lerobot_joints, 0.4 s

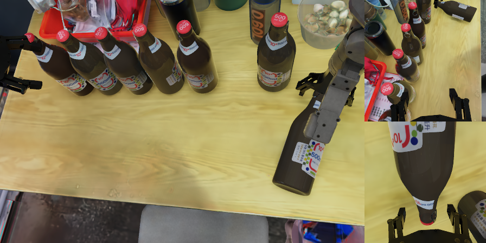R joints 41 51 -56 -73 -47 -52 57, 422 -342 46, 4 9 -99, 34 94 10, 72. L joints -102 76 115 -104 -57 17 -50, 405 184 277, 17 -70 -69, -97 -22 -1, 72. Camera 149 -209 704, 31 24 -92, 6 -97 -23
{"right_j1.pos": 40.6, "right_j2.pos": 51.2, "right_j3.pos": -55.9, "right_j4.pos": -72.9, "right_j5.pos": -47.5, "right_j6.pos": -51.6, "right_j7.pos": 56.5, "right_grip.pos": 100, "left_j1.pos": -102.3, "left_j2.pos": 75.8, "left_j3.pos": 114.6, "left_j4.pos": -104.2, "left_j5.pos": -57.3, "left_j6.pos": 16.8, "left_j7.pos": -49.9, "left_grip.pos": 99}

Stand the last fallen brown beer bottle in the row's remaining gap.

{"right_j1.pos": 40.8, "right_j2.pos": 49.0, "right_j3.pos": -56.4, "right_j4.pos": -69.1, "right_j5.pos": -51.0, "right_j6.pos": -52.7, "right_j7.pos": 53.4, "right_grip.pos": 43, "left_j1.pos": -102.3, "left_j2.pos": 75.8, "left_j3.pos": 114.6, "left_j4.pos": -104.2, "left_j5.pos": -57.3, "left_j6.pos": 16.8, "left_j7.pos": -49.9, "left_grip.pos": 100}
